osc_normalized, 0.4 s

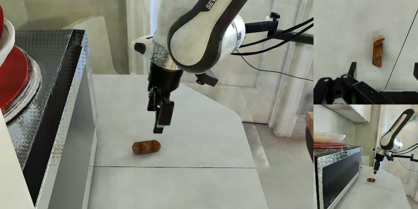R 557 -133 99, 19 5 -98, -23 97 1, 83. Camera 518 503 620, 4 -81 -59, -100 -5 0

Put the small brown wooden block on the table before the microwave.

[0.002, -0.002, 0.001, 0.000, 0.000, 0.000, -1.00]
